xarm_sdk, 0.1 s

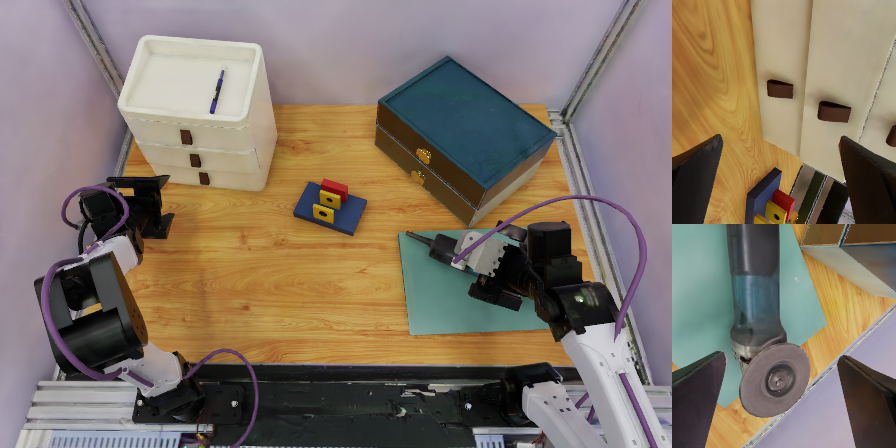R 226 -284 172, 65 21 -73, 75 -35 56, 85. L 404 400 117, 84 7 -54, 54 -6 84, 84. Camera -158 15 971, 50 2 -86, 1 -100 -1
right.set_servo_cartesian([226.2, -284.1, 172.2, 142.2, -22.8, 81.5])
right.set_gripper_position(850)
left.set_servo_cartesian([403.6, 400.2, 117.2, 122.6, -5.0, 91.9])
left.set_gripper_position(833)

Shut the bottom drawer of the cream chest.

right.set_servo_cartesian([225.7, -284.7, 172.2, 142.0, -23.0, 81.6])
left.set_servo_cartesian([403.6, 400.2, 117.1, 122.6, -5.1, 91.8])
left.set_gripper_position(844)
